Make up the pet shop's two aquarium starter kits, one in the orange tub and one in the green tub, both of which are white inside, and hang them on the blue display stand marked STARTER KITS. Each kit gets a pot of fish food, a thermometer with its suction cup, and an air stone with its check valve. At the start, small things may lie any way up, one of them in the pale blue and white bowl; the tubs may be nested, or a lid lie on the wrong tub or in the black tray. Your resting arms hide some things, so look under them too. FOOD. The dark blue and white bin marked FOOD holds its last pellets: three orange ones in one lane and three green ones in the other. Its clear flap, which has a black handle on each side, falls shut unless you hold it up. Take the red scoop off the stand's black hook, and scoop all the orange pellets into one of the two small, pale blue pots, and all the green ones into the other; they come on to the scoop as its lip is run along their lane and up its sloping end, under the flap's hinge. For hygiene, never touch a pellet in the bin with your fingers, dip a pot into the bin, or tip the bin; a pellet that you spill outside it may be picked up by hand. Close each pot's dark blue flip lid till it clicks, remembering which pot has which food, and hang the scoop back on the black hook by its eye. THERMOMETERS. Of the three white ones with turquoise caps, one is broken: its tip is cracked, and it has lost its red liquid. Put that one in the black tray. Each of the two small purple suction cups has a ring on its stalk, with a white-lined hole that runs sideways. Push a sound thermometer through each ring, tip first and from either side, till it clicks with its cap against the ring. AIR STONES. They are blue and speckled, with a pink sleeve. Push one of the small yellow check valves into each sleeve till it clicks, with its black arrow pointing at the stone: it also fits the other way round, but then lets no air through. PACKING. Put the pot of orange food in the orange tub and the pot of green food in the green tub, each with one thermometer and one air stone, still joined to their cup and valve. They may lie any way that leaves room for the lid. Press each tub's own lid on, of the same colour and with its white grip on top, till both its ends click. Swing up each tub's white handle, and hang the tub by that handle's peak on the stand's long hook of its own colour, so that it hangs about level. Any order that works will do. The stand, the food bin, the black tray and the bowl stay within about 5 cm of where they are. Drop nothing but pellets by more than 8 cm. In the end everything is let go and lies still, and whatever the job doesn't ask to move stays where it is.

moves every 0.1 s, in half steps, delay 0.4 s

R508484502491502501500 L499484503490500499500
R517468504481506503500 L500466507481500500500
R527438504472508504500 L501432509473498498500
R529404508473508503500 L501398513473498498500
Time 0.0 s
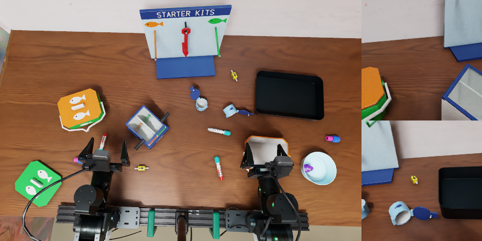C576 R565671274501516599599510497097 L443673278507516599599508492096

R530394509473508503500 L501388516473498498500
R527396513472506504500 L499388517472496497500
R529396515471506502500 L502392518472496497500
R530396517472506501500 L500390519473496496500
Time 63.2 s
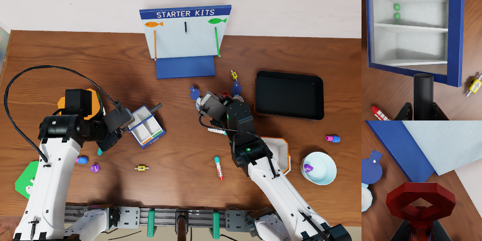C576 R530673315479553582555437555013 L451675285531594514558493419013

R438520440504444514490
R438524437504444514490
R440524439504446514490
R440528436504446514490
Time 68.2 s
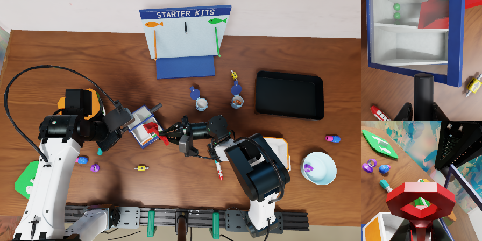C576 R482682282401499487492431572013 L451675285531594514559493419013

R505494516 L498496501
R505494516 L498496501
R505494516 L498496501
R505494516 L498496501
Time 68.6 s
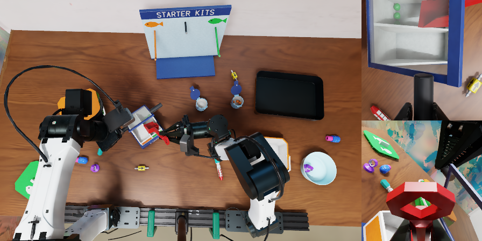C576 R483682282401499486491431572013 L451675285531594514559493419013

R506496513 L498496501
R503498508 L498496501
L498496501
L498496501
L498496501
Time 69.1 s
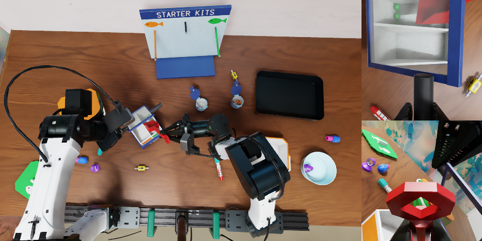C576 R483681283401499487492430571013 L451675285531594514559492419013

L498496501
R498506501501500497490 L498496501
R498510504501498494490 L498496501
R495512503506498491490 L498496501
R494506502515496490490 L498496501
R494494502522496493490 L498496501
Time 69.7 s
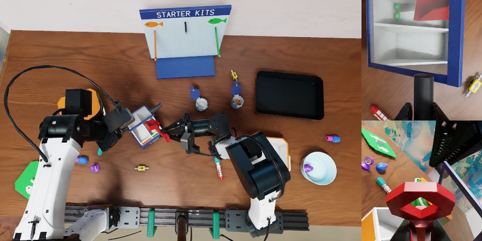C576 R484681284401499488492430571013 L452675285531594514559492419013

R491484504532494491490 L498496501
R487490501535492485490 L498496501
R487490501538494490490 L498496501
R487496501546494490490 L497496502
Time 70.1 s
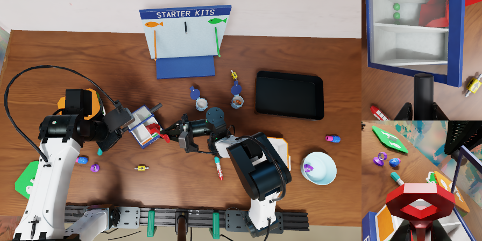C576 R483687284401505484484437576013 L452675285531594514559492419013

R485500503542492485490 L498496501
R482498502541492483490 L498496501
R484504501542492487490 L497496502
R486506500537494491490 L497496502
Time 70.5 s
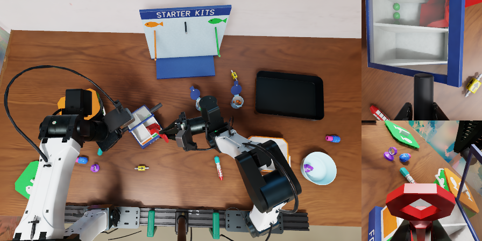C576 R483687284403514479475437573013 L452675285531594514559492420013

R485502503531492492490 L499496503
R488500500523494495490 L499496503
R489502502521494499490 L499496503
R492510498515496497490 L499496503
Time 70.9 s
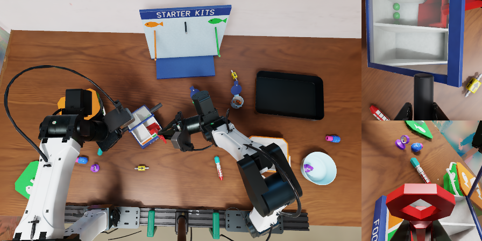C576 R481690284406527477465433566013 L452675285531594514559492420013

R490514499512496497490 L498496501
R492518498508496497490 L498496501
R492518498505498497490 L499496503
R493514497505498497490 L499496503
